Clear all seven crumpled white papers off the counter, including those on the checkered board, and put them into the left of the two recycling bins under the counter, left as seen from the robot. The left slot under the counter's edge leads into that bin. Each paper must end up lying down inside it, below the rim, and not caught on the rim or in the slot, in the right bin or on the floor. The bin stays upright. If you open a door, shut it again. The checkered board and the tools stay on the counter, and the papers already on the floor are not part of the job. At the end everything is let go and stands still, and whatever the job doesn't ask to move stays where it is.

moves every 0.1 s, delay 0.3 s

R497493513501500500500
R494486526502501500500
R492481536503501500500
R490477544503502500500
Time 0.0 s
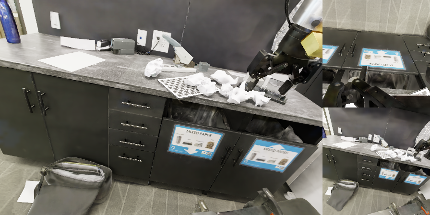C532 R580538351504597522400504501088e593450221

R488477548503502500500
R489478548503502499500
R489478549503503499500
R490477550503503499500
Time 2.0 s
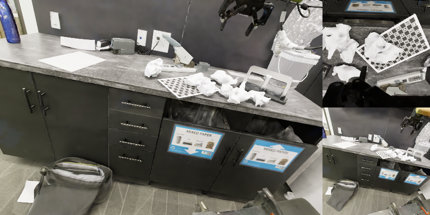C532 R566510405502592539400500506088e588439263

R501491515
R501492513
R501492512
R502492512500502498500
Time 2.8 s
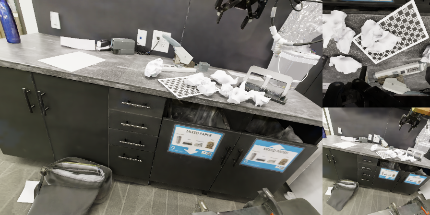C532 R564505413502591541400499507088e587440269

R504497502
R504497502
R503497502
R502498502
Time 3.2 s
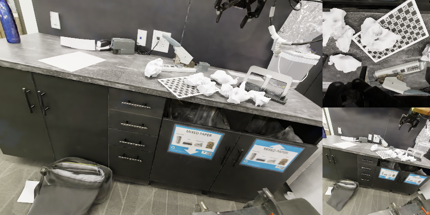C532 R564505415502591541400499507088e587440271

hold
hold
hold
hold
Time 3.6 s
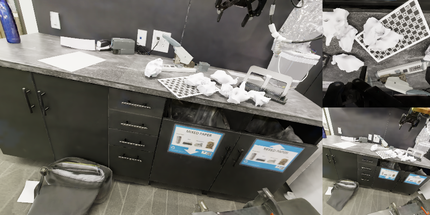C532 R565504415504591541400501508088e587440271

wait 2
R507509499500508503500
R515519499500516505500
R522528499501521507500
R526534499502524507500
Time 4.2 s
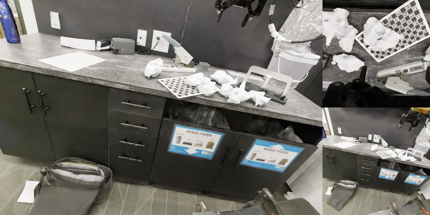C532 R565504415504591541400501509088e587440272

R526535500503524508500
R526535499504525508500
R526535499504525508500
R526535498505525508500
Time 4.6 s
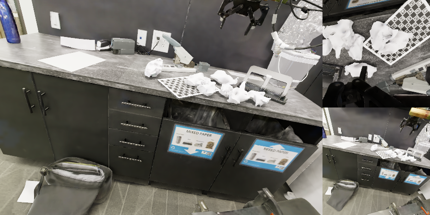C532 R571511415508592538405495530088e587440273

R526535498505525508500
R527535497506524509500
R528536497507524509500
R530536497507524509500
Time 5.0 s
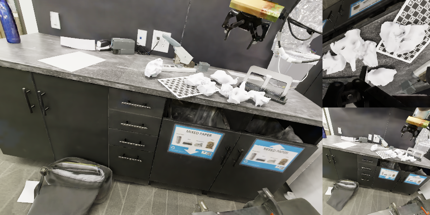C532 R579521416511592538417488554088e588440275

R532537496507524509500
R532537496508524509500
R523527497507517507500
R522527496507516507500
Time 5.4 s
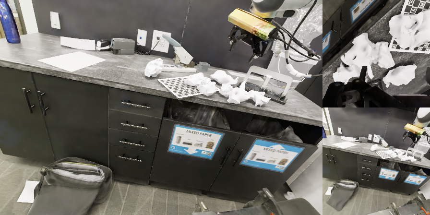C532 R588532416514591538435479573088e589441277

R522526496508515507500
R522525496508514506500
R521524495507511506500
R517521495507509506500
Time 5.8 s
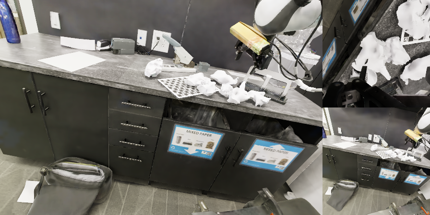C532 R596540416515590540452471583088e590441280

R514517495507507505500
R511513495506506504500
R509511495505505503500
R507509495505504503500
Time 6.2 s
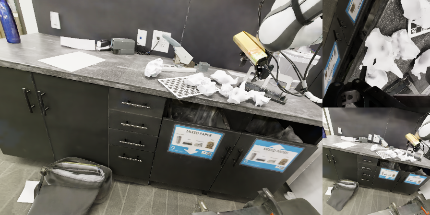C532 R602547416516589543464464586088e592442282

R506508496505503503500
R507508495505503503500
R507508495504503503500
R506507495504502502500
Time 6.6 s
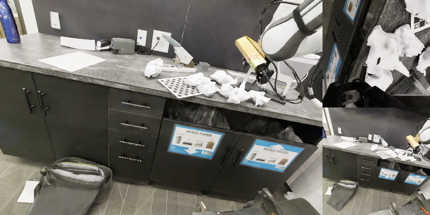C532 R605550415516588545470461587088e593442284

R503505496503501502500
R501503496503500501500
R500501496
R500501496
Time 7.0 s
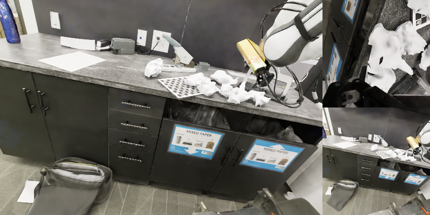C532 R607552415516587547473458587088e593443285

R500501495
R500501495
R499500496
R498498497
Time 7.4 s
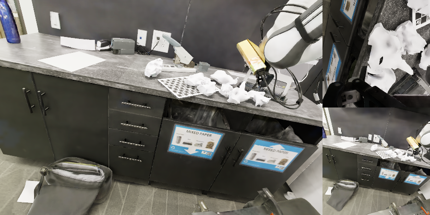C532 R607553415516586548473457586088e594443285

R498497498
R498497498
R499497498
R500498498
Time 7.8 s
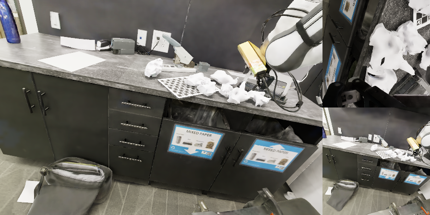C532 R608554415515586549473456586088e594443285

hold
hold
hold
hold
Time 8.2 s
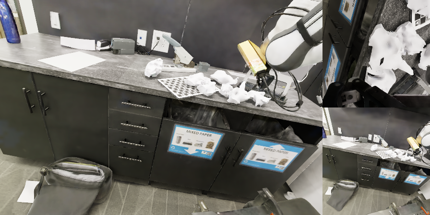C532 R607553414515586549473456586088e594442284

hold
R503514507
R506527514
R506532518
R507540527
R507543534501499501500
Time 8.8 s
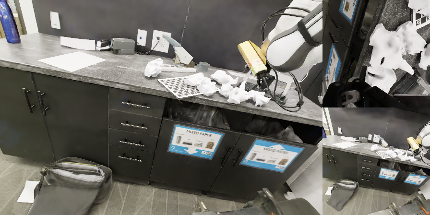C532 R608554414516586549473456586088e594443285

R505536533
R504535533
R504534533
R503529531
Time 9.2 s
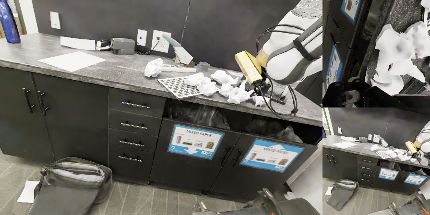C532 R610563417516586548473457586088e596446293

R503527528
R502519523502499501460
R501512519502499501460
R500507515501499501460
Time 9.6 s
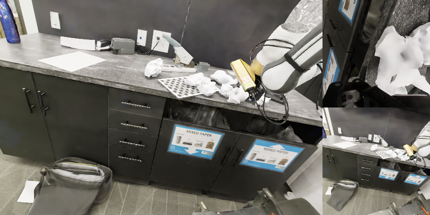C532 R611572422516586548473457586088e597450302

R500504513501499500460
R500505510501499500460
R500508507500499500460
R500507507500499500460
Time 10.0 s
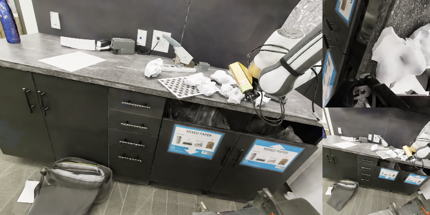C532 R611574425516586549473456586060e597452306

R500507506500500500460
R500507505500500500460
R500507504
R500507504
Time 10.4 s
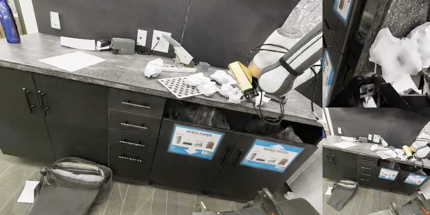C532 R611574426516586549473456585049e597453306

R500507503
R500506503
R500497506
R500488508
R500468514
R501448517
R501453512
R501464503
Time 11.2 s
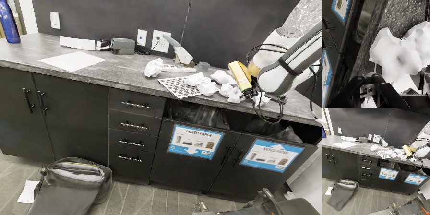C532 R612573428516585550473455585049e598453306

R500480495
R500490492
R500493491
R499493492
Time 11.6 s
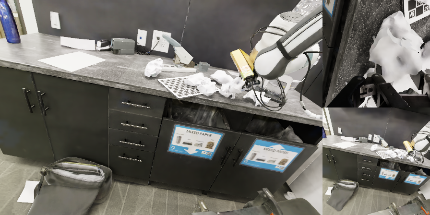C532 R612563433516585551473454585049e599452304

R499492492
R499493493
R499496493
R500499495
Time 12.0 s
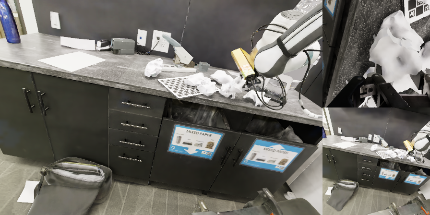C532 R612562433516585550473455585049e599451303

R500501497
hold
hold
hold
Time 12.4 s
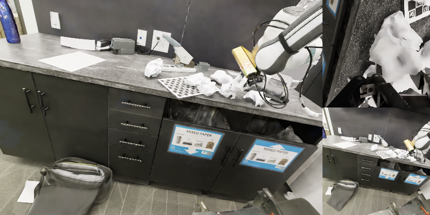C532 R612561431516586549473456585049e598450301

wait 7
R495504488498501498490
R491507474496503496490
R487510460494504493490
R489507462495504493490
R489507459496503492490
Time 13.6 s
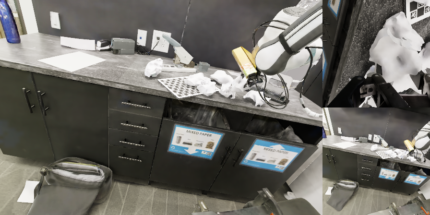C532 R611562430516586548472457586048e598450301

R490510458497502491490
R489514454496501490490
R491511462497501492490
R490514464498498491490
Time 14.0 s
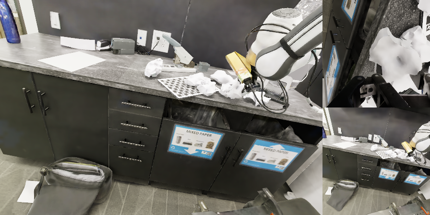C532 R607565421522587543471463588048e595448298

R490517465498496489490
R489522462498494488490
R491517469499495491490
R491520472499493490490
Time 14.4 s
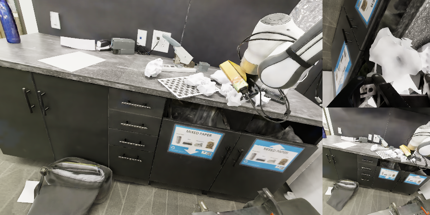C532 R602571411528587540466470589048e593446294

R490529470499491488490
R488535469498491487490
R487539476499489486490
R488541484499487485490
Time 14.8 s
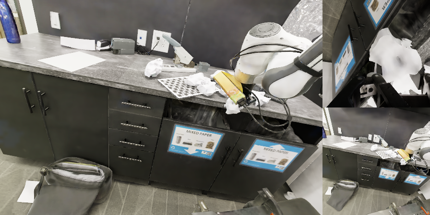C532 R599576403534585541456475587048e591446294

R490535491500488488490
R490539497500487487490
R490542502501485485490
R491534506502488488490
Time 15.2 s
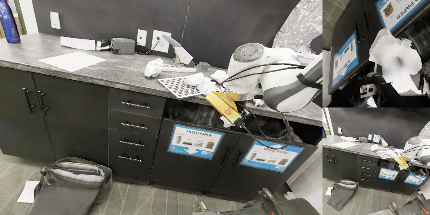C532 R595587395541580543443485581048e589447297

R489537513503487487490
R489538520504485485490
R489539531506483482490
R488541539507483481490
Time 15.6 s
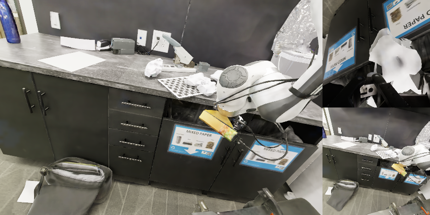C532 R593597392546575548432495573048e585452305

R489532533506487487490
R490526539508489489490e491536536
R493520546509490489490e495536533
R495516550510490489490
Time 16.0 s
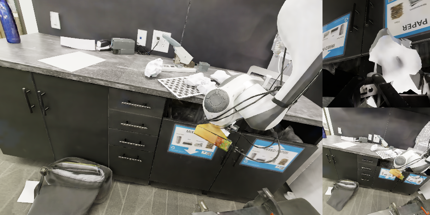C532 R592606398551564557422507562048e580460314

R496515553511491490490
R497515555511492491490
R496513557511492492490e501540529
R495512546509493495490e505534524
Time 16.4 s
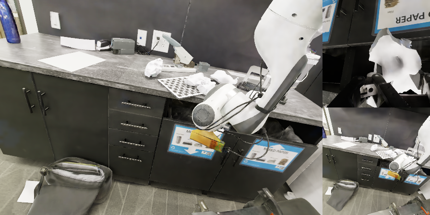C532 R590610409554552566418513556048e578468323

R495512546509494495490
R498511548509494495490
R498510552510493495490
R497510542508494496490e510533519
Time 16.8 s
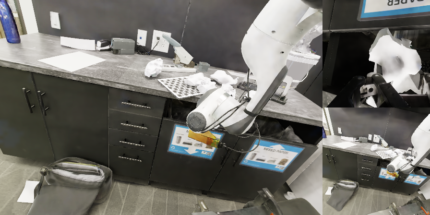C532 R591611422554541573417514554048e577477329

R497512539507494497490e512533518
R497512535506495497490
R498511533506495497490
R496510530505495497490
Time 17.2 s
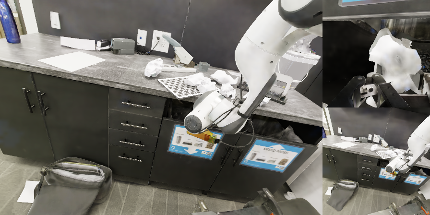C532 R591612434554532578416513552048e578484333

R494510525504495497490e511525511
R494510522504495498490e514523510
R495510519503496498490
R497509517503496498490
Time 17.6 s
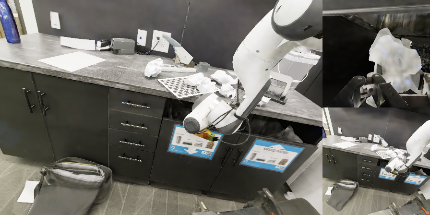C532 R592613441553527580415512552048e580490336

R496509517503496498490
R494508516503495498490e512518507
R494508515502495498490e513518506
R495509512501496499540
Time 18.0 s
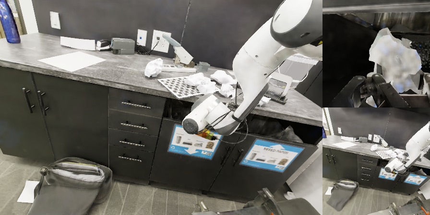C532 R592614445553524581415512552048e583494338

R497508509501496499540
R495507507501496499540
R493506505501496499531
R493506505501496499522
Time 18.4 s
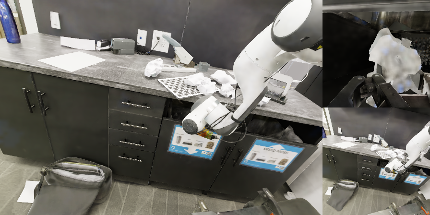C532 R592614448552522582415511551052e585497339

R493506505501496499512
R495506504500497499500
R498505502
R499503501
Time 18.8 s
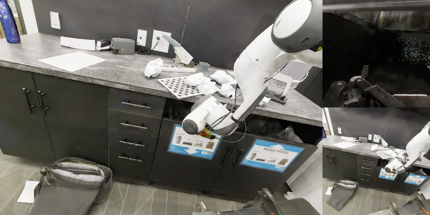C532 R591614449551522583414511550086e586497340

hold
hold
hold
hold
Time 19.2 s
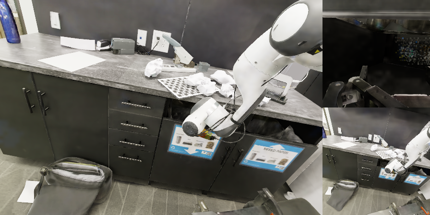C532 R591616450550521584413512548088e586499340

hold
hold
hold
hold
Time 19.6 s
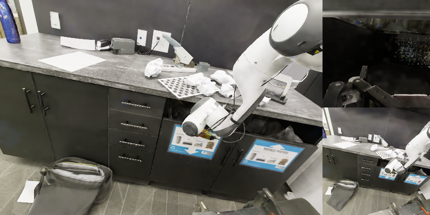C532 R590616450550521584413512548088e586499340

hold
R504498485497501500500
R508497470493502500500
R512496456490503501500
R512493458490504501500
R513488454489504502500e515459485
R514485451487505503500e517455481
R516484445486505504500
R515485453488504503500
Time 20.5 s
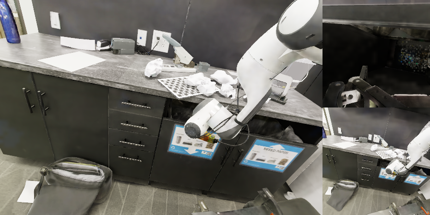C532 R593617442551526582414515549088e588494339

R516480453488505504500
R516477452487506506500
R517473450486507507500
R514474457488505506500
